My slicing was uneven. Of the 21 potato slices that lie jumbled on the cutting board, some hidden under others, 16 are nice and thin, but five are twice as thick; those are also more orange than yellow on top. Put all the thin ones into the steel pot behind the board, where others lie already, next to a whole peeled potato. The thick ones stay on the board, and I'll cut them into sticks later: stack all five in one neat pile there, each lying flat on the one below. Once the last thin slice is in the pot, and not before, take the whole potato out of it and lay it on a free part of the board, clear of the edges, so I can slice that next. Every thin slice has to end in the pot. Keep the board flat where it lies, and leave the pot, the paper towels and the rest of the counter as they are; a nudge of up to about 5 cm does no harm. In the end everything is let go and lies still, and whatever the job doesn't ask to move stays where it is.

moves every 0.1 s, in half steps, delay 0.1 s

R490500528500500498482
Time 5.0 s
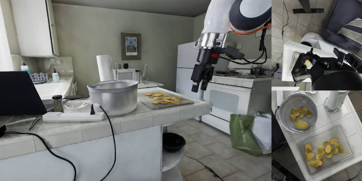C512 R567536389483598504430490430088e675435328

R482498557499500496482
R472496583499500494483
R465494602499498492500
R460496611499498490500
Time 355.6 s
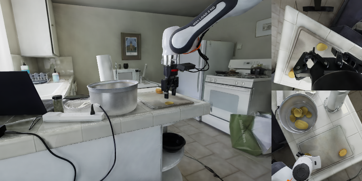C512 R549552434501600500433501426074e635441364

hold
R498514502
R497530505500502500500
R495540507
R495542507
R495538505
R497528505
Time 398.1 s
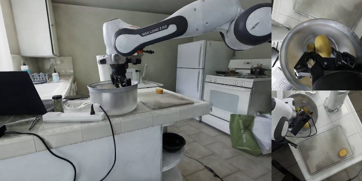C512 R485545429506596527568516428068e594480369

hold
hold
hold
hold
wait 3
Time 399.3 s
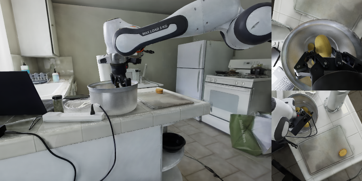C512 R484542430503596527567518428068e595478369

R488354498509500519490
R517362508505500509490
R545380518
R573426528496502488490
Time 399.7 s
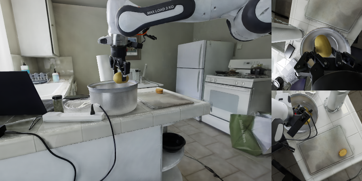C512 R483521431495595531566527430068e598472368

R588462535491502481490e524476515
R590488537489502479490
R586506538492502485490
R586514536495502491490
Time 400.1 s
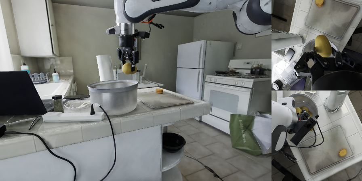C512 R495513437501596528567520429068e603466369

R589516529497500492490
R591520527
R592526523
R590532521
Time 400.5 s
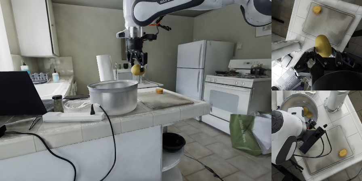C512 R508516445505596527568517428068e612458370

R586542520
R582550518
R573554517
R569560516
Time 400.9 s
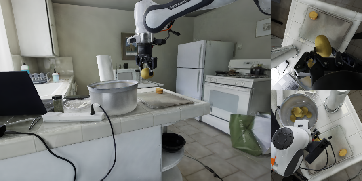C512 R521523449506596526567516428068e620451369

R563564515
R559562515
R555564514
R551566517
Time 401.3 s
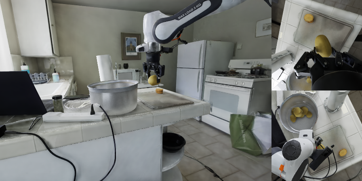C512 R530533452506596526567515428068e625448369

R547564515
R530542510
R522536509
R513528508
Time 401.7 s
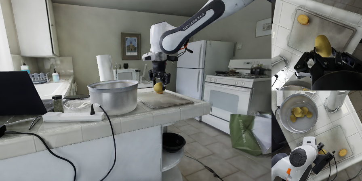C512 R537544455506597525567515427068e627447370

R509528509
R505518509
R503516510
R499514510
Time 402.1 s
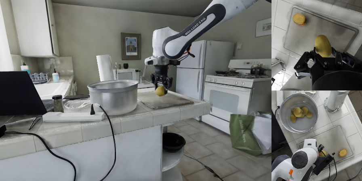C512 R540549455505597525567515427068e628447370

R498514510
R496510511
R494510511
R492512513
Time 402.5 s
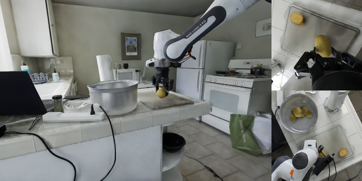C512 R541552454505597524567515427068e628447370

R490508514
R488508514
R488508514
R486506514
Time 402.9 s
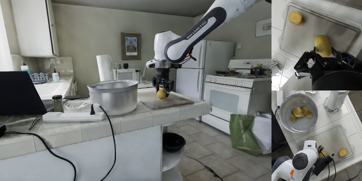C512 R542553454505597524567515427068e628447370

R486506516
R486506516
R486506516
R486504516506498499520
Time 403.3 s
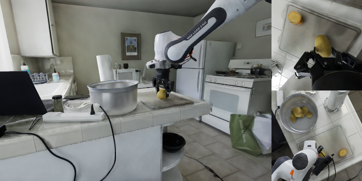C512 R542554454505597524567515427068e628447370

R486504516506498499520
R487502518506498497520
R486502516506498497513
R486504514
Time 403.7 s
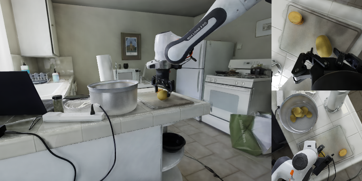C512 R542554454504597525567516428087e628447370

R486504512
R485504508
R489504506
R494502501
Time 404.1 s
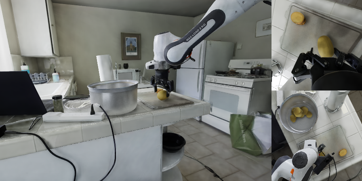C512 R541554456505596527568516429087e627447371

hold
hold
R504496499
R504498499
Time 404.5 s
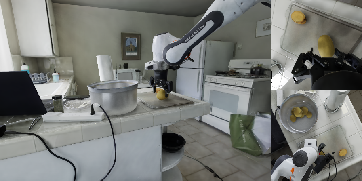C512 R540555456505596527568516428087e626448372

R506498497
R506498497
R506498497
R504498497
R504498497
R502498498
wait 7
R501482494
R500464488
R504424475
R509390464
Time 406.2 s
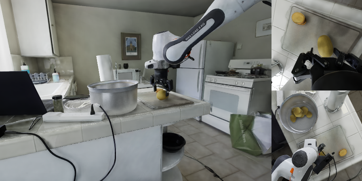C512 R540551455506596527568516428087e628446370

R516384459
R520392457
R520424461
R519452465
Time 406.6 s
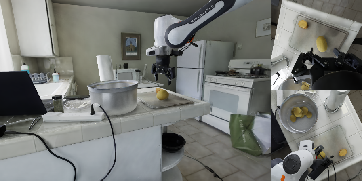C512 R543532451506596529567517428087e634442365

R516480469494498503500
R512494472492496503500
R506504475492496503500
R503508477492496503500
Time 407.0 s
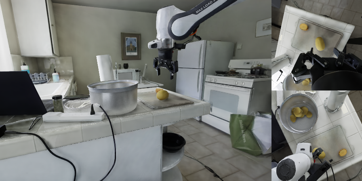C512 R545527450507595529566518427087e637440362

R499510480492496503500
R499512480492496503500
R499510480492496503500
R500508486494496503500
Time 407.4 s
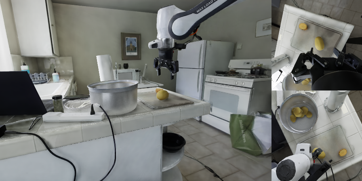C512 R545528448506596527567516427087e637440362

R499504492
hold
hold
R496500503
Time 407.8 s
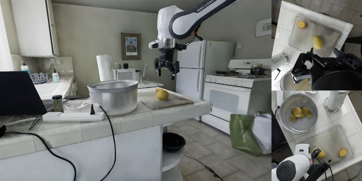C512 R545529447505597526568515428087e638439361

R496500503
hold
hold
hold
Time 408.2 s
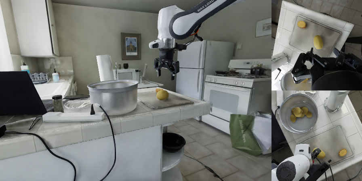C512 R545529447505596526568516428087e638439361

hold
hold
hold
hold
